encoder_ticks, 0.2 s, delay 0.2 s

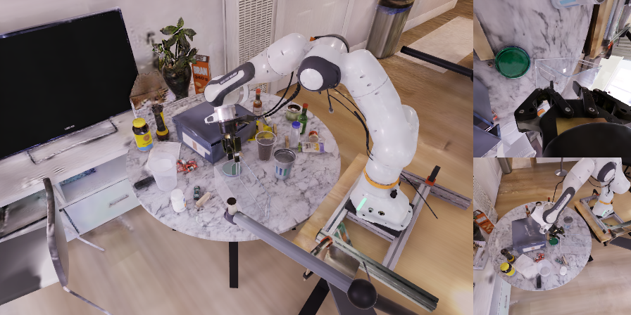R joints 14 40 -7 -95 31 101 -79, 516 181 138, -54 38 -76, -74 21 63, 53. Camera -80 898 1074, 45 -55 -70, -78 -63 0
2202,2508,1968,967,2405,3198,1145,53

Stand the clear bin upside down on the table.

2179,2511,1959,917,2397,3239,1091,52
